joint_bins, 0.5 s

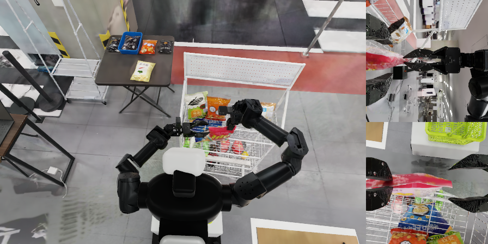R joints -92 -62 89 -107 -14 40 77, 469 -272 250, 1 19 -98, 100 5 2, 10. L joints -37 23 -48 -81 36 -1 -47, 464 -148 252, 7 -100 1, -100 -7 -5, 54. Camera -185 2 1409, 52 1 -86, 0 -100 -1

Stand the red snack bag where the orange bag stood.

128 123 127 166 130 103 133 11 142 159 137 103 140 126 122 144
